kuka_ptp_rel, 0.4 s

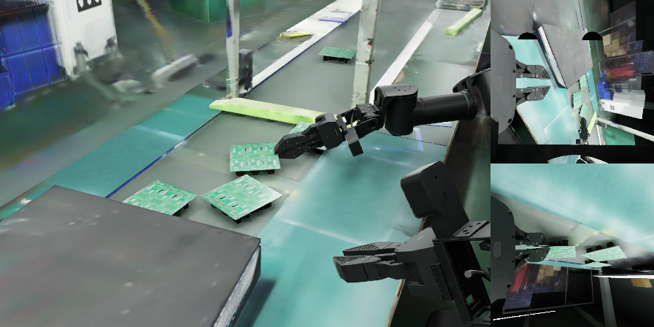R joints -23 -41 41 -96 46 6 24, 617 -115 29, 80 42 -43, 37 21 90, 6. L joints 36 25 81 -147 25 65 -74, 270 443 207, 75 -31 -58, -39 -92 -1, 18. Camera 155 971 664, 40 -77 -50, -89 -46 -1

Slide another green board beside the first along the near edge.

R: PTP_REL {A1 4.51, A2 -1.09, A3 -0.82, A4 -6.22, A5 1.84, A6 6.19, A7 0.87}
R: GRIP(0.0)
